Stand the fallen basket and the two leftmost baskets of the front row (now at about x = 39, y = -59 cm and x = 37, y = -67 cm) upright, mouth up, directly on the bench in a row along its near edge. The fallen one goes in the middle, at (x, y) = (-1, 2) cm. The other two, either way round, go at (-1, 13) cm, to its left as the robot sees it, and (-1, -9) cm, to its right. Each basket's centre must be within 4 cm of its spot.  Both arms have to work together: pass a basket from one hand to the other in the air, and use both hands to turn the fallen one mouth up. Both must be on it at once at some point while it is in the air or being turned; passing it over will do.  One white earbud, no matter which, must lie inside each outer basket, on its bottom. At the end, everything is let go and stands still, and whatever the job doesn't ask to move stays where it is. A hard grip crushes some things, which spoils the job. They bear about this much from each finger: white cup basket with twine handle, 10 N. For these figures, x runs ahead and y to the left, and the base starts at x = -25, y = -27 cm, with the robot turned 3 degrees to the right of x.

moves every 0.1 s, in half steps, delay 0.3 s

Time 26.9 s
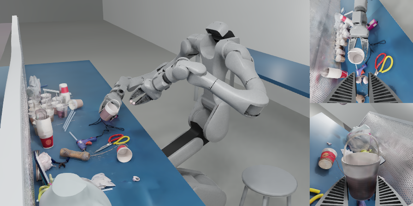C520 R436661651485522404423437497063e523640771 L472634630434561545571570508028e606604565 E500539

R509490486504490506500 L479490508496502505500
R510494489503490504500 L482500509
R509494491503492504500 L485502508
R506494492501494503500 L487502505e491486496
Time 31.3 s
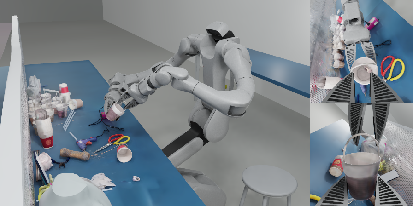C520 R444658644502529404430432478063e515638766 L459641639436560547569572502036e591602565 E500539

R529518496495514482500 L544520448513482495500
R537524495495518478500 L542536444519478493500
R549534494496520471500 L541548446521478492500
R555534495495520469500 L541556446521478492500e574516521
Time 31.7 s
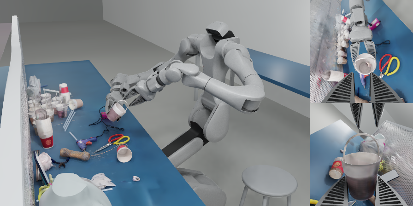C520 R447658643499526403426435483063e519639769 L467635630431557545568572512036e605596563 E500539

R558536494495522469500 L539560445522476490500e569544528
R557536491493522468500 L540566452525476490500
R559536492493522468500 L536562451527474490500
R556534493495522469500 L535556448526474492500
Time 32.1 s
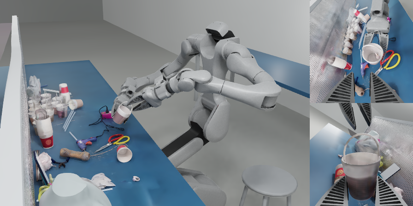C520 R456662640489522403414450498063e532642775 L472640617425551541565568534036e620596566 E500539

R556532493495522469500 L536552446526474492504
R554532492493522468500 L534550445526474492500
R556532493493522468500 L531546444525474494500
R559534492493522468500 L532542442525474494500e544546543
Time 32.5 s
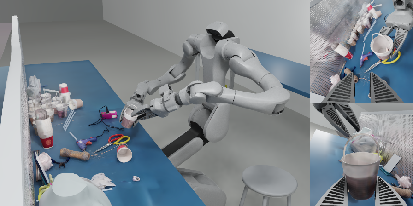C520 R465666638480521404407466512063e545644778 L477646607420548536560560553036e631603572 E500539

R560534490493522468500 L532542442525474494500e541542544
R560536490493522468500 L530542441524474496500
R545552494496516476500 L528538445524474496500
R532568497497510483500 L527536447522474495500
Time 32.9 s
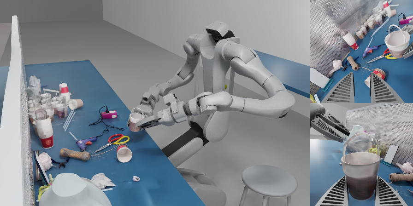C520 R475671636470520407405487528063e560645777 L483653596415545529550548572038e640611579 E500539

R514578502500508491500 L527536447521476497505
R507578503501504494500 L528536445523476498505
R503562504 L528536440524474496505
R497544501e507508481 L528536440522474495500
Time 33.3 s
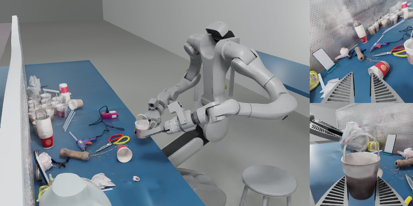C520 R483682634463522410407501538063e571646774 L488660583411542520535534587039e646617587 E500539

R498528499e508506484 L528538440522474495500
R500520500 L527540442524474496500
R499512502 L518546447521476497500
R500510500 L510550450520478496500
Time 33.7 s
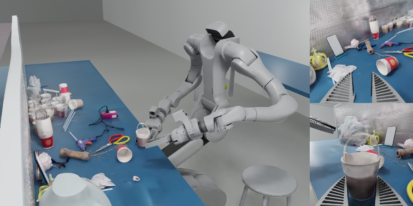C520 R484691635463523410408503538063e572647771 L493665573410541511521521595043e649620592 E500539

R501506498 L497550463517484497500
R503506499 L490546475512488499500
R502504501 L487538481507490499500
R502504501 L492520489
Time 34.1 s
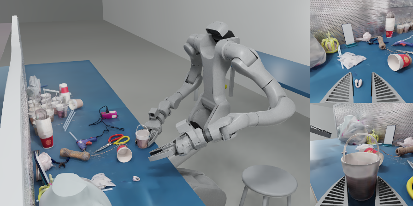C520 R483693635463523410408503539063e573648770 L496674562409542503506506600043e649625596 E500539

R502504501 L491514496
R502504501 L487520499
R502504501 L486518498
L488512497
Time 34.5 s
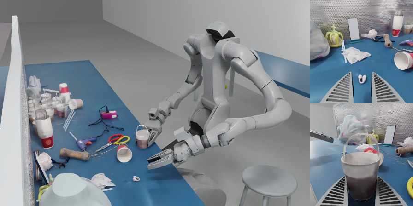C520 R483693635463523410408503539063e573648770 L494681559410543500501501600043e646628596 E500539

L492510498
L492510498e490514507
L492512498e489514506
L490512502
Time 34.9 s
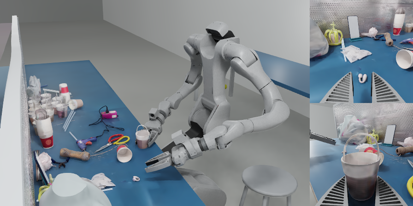C520 R483694635463523410408503539063e573648770 L491684559410543500501501600043e644629595 E500539

L494508504
L496502503
hold
hold
